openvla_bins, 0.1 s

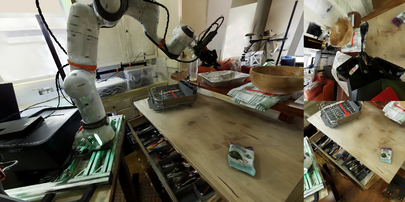R 408 -221 726, 75 66 7, -65 75 -7, 14. Camera 500, -11 -90 -43

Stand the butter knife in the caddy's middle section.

120 108 150 102 107 109 0
